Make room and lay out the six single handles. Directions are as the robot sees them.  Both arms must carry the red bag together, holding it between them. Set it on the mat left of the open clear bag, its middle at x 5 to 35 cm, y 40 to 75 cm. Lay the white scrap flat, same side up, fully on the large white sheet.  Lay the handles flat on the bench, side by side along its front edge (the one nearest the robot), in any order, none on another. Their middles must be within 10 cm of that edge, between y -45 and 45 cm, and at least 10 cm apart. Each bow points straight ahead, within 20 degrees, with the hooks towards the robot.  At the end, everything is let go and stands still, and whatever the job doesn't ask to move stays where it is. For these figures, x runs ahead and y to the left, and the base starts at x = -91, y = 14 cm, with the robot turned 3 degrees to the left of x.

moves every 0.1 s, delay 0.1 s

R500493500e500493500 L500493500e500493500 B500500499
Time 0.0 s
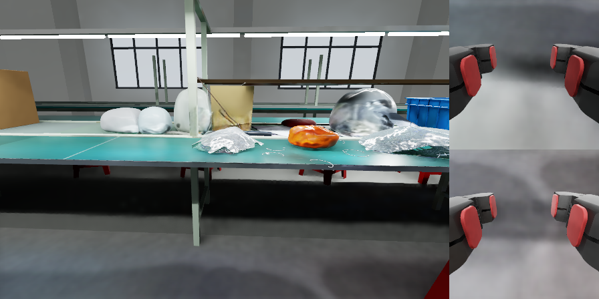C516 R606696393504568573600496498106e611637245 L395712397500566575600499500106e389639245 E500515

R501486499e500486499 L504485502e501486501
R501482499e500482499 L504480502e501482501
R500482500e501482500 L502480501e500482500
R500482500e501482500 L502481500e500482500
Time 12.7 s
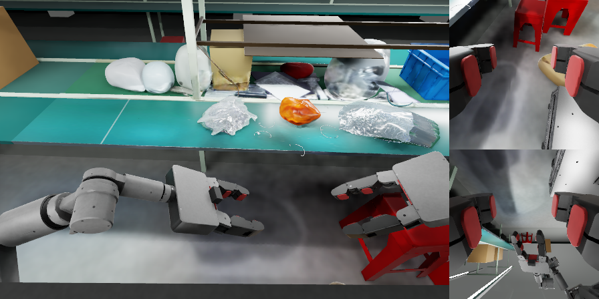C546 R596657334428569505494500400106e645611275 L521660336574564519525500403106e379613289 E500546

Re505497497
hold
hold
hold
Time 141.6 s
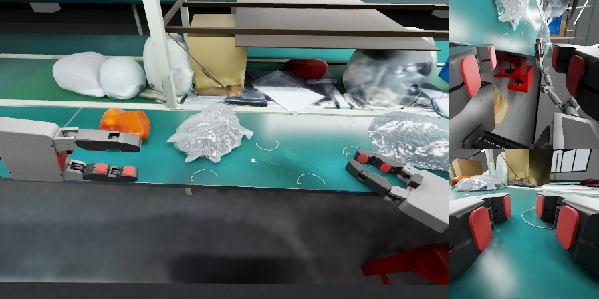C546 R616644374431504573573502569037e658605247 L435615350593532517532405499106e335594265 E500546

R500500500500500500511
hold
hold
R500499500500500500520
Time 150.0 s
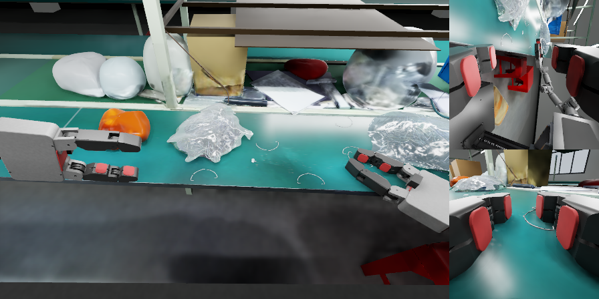C546 R617644375432503573573501568053e658606248 L435615350593532517532405499106e335594265 E500546

hold
R499500500500500500520
hold
R500500500500500500460
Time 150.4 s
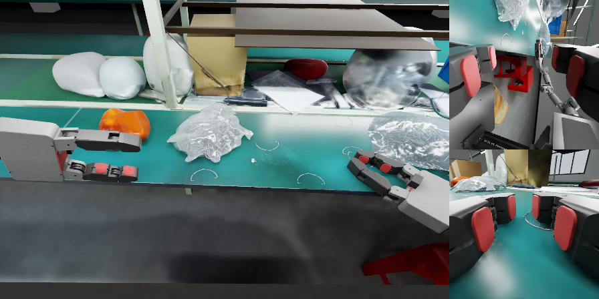C546 R617644375432502573573501568051e658606248 L435615350593532517532405499106e335594265 E500546

R500500500500500500460
R500501500
hold
hold
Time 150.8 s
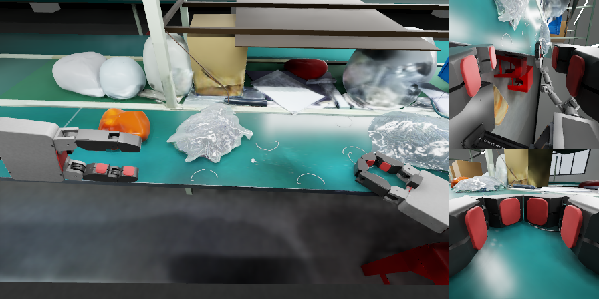C546 R617644375432502573573501568001e658606249 L435615350593532517532405499106e335594265 E500546

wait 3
R500499500
hold
R500498500
R500498500
R500500500
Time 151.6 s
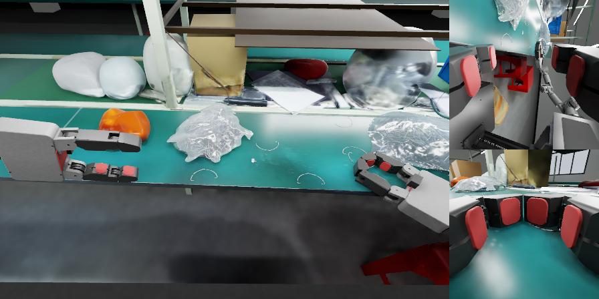C546 R617644375432502573573501568001e658606248 L435615350593532517532405499106e335594265 E500546

R500502500
R500503500
R500502500
hold
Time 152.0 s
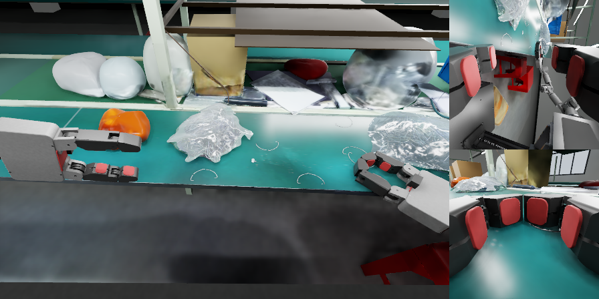C546 R617644375432502573573501568001e657606249 L435615350593532517532405499106e335594265 E500546

hold
R500497500
R500494500
R498490496
